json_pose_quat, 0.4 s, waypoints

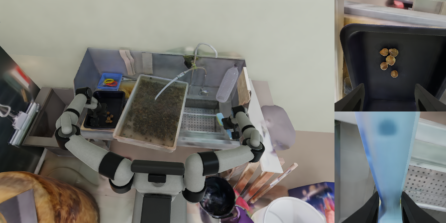R 388 -421 188, 6 -1 -100, -18 98 -2, 23. L 402 390 260, 6 0 -100, -10 100 -1, 54. Camera -152 -21 1277, 51 0 -86, 4 -100 3
{"right": {"position": [0.388, -0.421, 0.188], "rotation": [0.029, -0.092, 0.995, -0.008], "gripper": 0.023}, "left": {"position": [0.402, 0.390, 0.260], "rotation": [0.027, -0.048, 0.998, -0.001], "gripper": 0.054}}

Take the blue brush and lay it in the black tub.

{"right": {"position": [0.390, -0.324, 0.268], "rotation": [0.037, -0.006, 0.982, 0.185], "gripper": 0.000}, "left": {"position": [0.395, 0.370, 0.274], "rotation": [0.024, -0.053, 0.997, -0.046], "gripper": 0.055}}
